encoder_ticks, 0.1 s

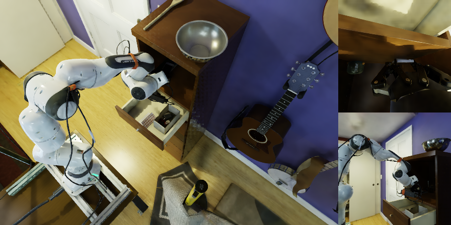R joints 38 10 -36 -125 116 160 -121, 673 22 250, 78 27 -56, -33 94 -1, 53. Camera 116 -532 1284, 33 31 -89, 68 -73 0
2477,2167,1638,630,3371,3873,667,53

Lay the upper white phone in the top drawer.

2477,2151,1637,623,3369,3876,662,13
